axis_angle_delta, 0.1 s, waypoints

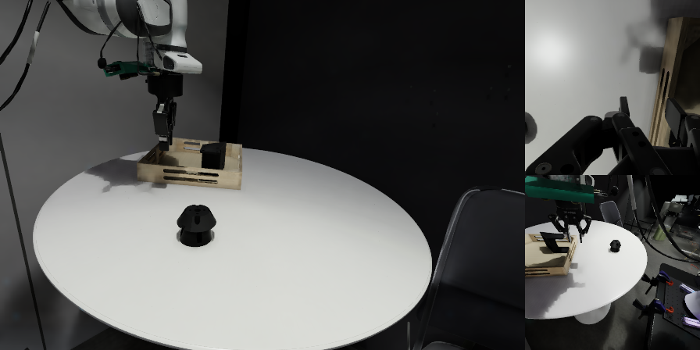R 634 140 127, 3 3 -100, 78 62 4, 39. Camera 194 -374 319, 82 44 -36, 51 -85 12

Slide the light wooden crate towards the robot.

position: 1.5 2.7 -0.7; rotation: -0.58 0.47 -0.66 3.3; gripper: 4.0
